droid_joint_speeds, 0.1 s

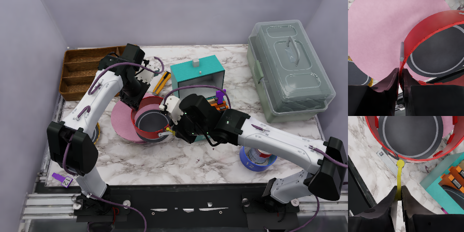R joints 59 82 71 -32 -2 -4, 197 29 195, 33 64 -70, 89 -46 1, 5. L joints -22 99 96 -72 5 11, 316 177 184, 22 -16 -96, -54 -84 2, 4. Camera -156 38 956, 48 0 -88, -1 -100 -1

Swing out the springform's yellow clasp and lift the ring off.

[-0.30, 0.28, 0.31, -0.39, -0.79, -0.89, 1.00, -0.01, 0.04, 0.03, 0.00, 0.02, 0.17, 1.00]
